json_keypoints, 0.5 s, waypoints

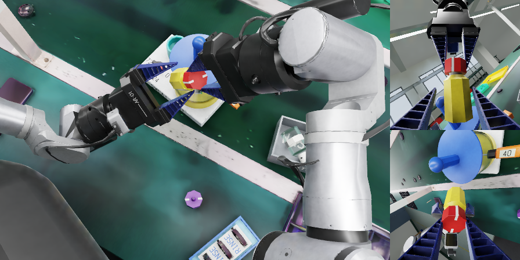R 389 156 267, -19 59 -79, 0 -80 -60, 38. L 376 188 229, 79 -39 48, -5 -81 -59, 63. Camera 188 -68 869, 21 24 -95, 75 -66 0
{"right": {"points": [412.1, 85.3, 361.4, 389.1, 178.9, 284.4, 388.9, 132.6, 249.8]}, "left": {"points": [281.2, 234.7, 172.4, 373.8, 154.2, 205.2, 377.8, 221.3, 253.7]}}

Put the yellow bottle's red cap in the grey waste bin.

{"right": {"points": [412.2, 85.3, 361.7, 389.1, 174.1, 281.1, 388.9, 137.2, 253.6]}, "left": {"points": [290.7, 240.9, 162.4, 376.1, 155.6, 201.4, 380.0, 221.8, 250.5]}}
